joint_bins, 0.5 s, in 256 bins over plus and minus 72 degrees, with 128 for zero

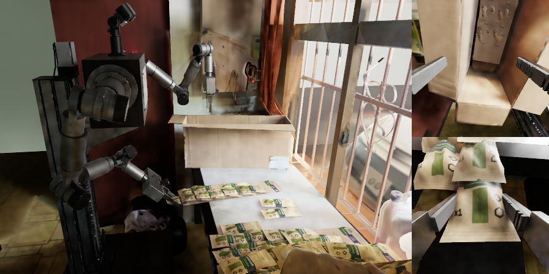R joints 75 -103 -144 -85 -58 58 60, 190 -16 12, 71 8 -70, 10 -99 0, 53. L joints -138 -71 112 -114 -55 142 -50, 397 405 312, 1 -1 -100, -1 -100 1, 92. Camera 167 -1147 717, 13 93 -34, 99 -14 0

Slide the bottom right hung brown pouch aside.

128 128 128 128 128 128 128 116 128 128 128 128 128 128 128 255
